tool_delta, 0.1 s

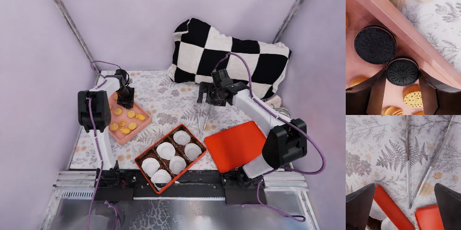R 162 692 486, -21 80 56, 97 25 0, 89. L -290 823 558, 0 97 25, 100 0 -1, 45. Camera 857, -2 86 51, 100 2 0

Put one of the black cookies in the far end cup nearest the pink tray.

R500500500 L490504465500498504485
